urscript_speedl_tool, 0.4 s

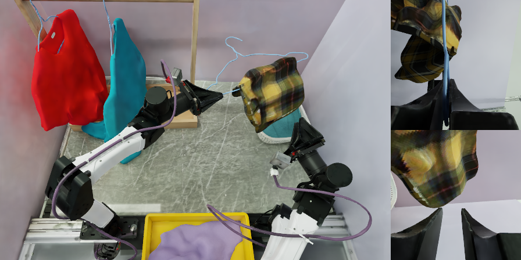R 329 595 401, -43 -12 90, 5 -99 -11, 29. L 87 565 482, 86 -12 50, -11 -99 -6, 4. Camera 974, 3 85 53, 100 -4 0

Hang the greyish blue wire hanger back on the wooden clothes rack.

speedl(in_tool([0.001, -0.001, -0.003, 0.03, -0.01, 0.00]), a=5) # right
rq_move(167) # right
speedl(in_tool([0.007, 0.001, -0.001, 0.00, 0.00, 0.00]), a=5) # left
rq_move(255) # left
